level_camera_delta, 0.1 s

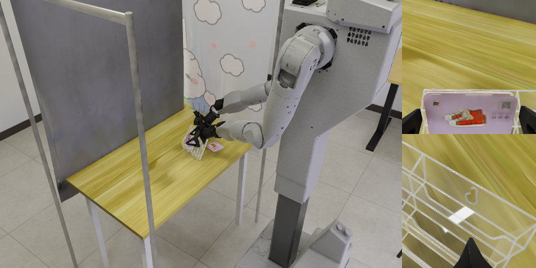R -24 1247 1841, -67 71 -22, -33 -2 94, 0. L -61 1211 1726, -87 45 20, 23 1 97, 89. Base. Head 0 58. Camera 1312, 0 56 83, 100 0 0

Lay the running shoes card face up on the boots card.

R506505500500501496500 L500501500500500500495 B500500500
